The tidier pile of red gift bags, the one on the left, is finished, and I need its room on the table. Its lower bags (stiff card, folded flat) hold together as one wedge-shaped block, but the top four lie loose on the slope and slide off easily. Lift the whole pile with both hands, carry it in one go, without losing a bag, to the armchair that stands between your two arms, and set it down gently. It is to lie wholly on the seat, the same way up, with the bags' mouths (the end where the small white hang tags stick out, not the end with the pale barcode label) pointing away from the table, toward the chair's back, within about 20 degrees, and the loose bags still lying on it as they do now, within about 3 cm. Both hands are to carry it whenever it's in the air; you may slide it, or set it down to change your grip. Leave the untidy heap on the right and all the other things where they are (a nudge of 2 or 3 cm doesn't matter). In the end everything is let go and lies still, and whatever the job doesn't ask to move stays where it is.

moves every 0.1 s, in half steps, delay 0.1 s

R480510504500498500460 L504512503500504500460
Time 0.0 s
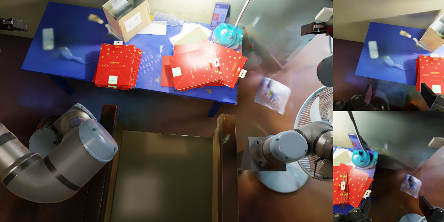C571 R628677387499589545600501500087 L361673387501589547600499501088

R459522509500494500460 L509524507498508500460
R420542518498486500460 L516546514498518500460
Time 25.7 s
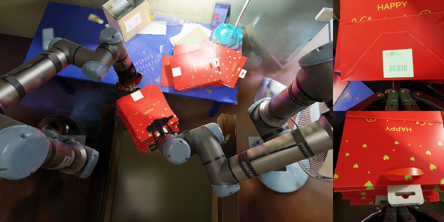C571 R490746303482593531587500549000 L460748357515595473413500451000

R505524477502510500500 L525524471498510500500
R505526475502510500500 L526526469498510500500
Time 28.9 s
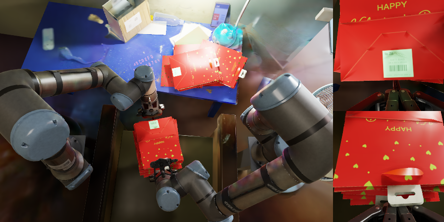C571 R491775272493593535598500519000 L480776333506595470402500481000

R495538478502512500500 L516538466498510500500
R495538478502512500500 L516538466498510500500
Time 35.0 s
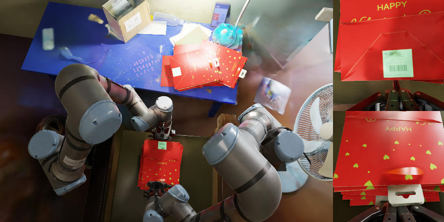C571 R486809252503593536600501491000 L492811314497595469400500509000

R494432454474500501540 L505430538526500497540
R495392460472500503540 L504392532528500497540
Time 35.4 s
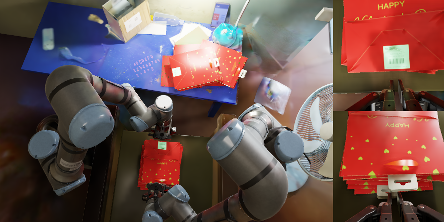C571 R485801247502596527600500491028 L492802319498598479400500509026

R499366492488500501540 L499366510514500498540
R500388498494500501540 L499390506508500499540
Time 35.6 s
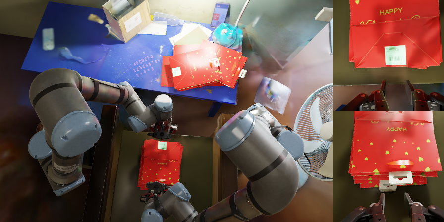C571 R485792246502597524600501491040 L492793319498598482400500509040

R500408500496500500540 L499410504504500500540
R498436502498500500534 L500438504502500500539
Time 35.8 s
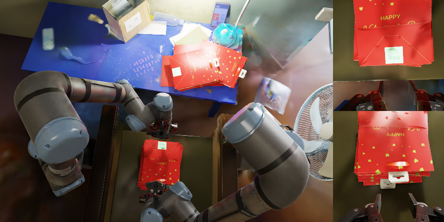C571 R485786245502597523600501491067 L492787319498599484400500509062

R498460502498500500520 L500460502500500500525
R498476502498502500508 L500478502500500500512
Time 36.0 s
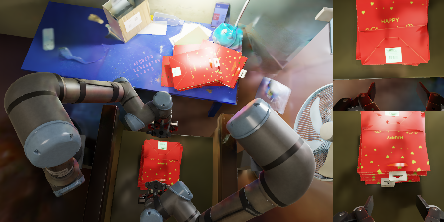C571 R485782245502597522600500491080 L492784319498599484400500509080

R498488502498502500507 L500488502500500500508
R500492502 L500492504
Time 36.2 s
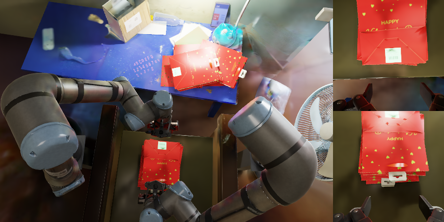C571 R485781245502597522600500491087 L492783319498599484400500509087

R500494502 L502494504
R500496502 L502496504
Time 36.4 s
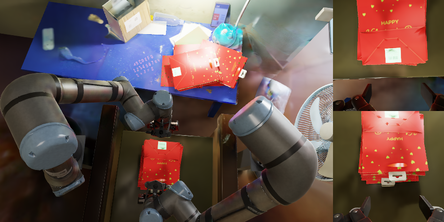C571 R485781245502598522600500491087 L492782319498599484400500509087

hold
hold
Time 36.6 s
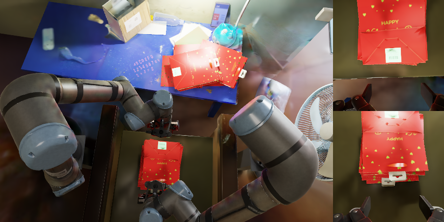C571 R485780245502598522600501490087 L492782320498599484400500509087

hold
hold
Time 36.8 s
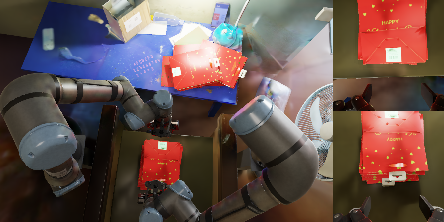C571 R485780246502598521600501490087 L492782320498599484400500509087

hold
hold
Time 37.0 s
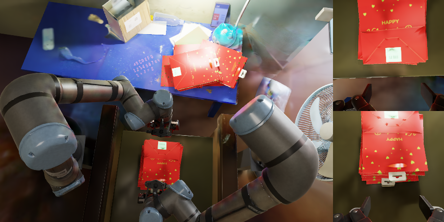C571 R485780246502598522600500490087 L492782320498599484400500509087

hold
hold
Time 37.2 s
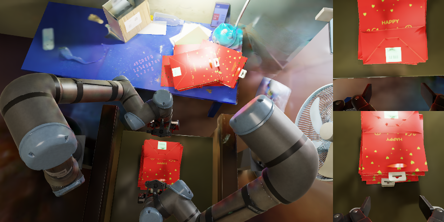C571 R485780246502598522600500490087 L492782320498599484400500509087

hold
hold
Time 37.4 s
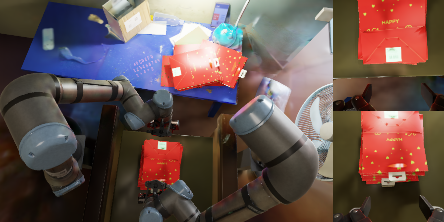C571 R485780246502598521600501490087 L493782320499599484400500509087

hold
hold
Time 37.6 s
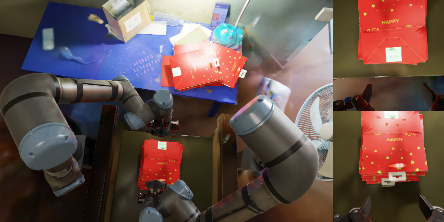C571 R485780246502598521600501490087 L493782320499599484400500509087

hold
hold
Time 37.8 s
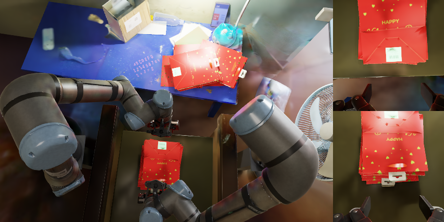C571 R485781246502598521600501490087 L493782320499599484400500509087

done
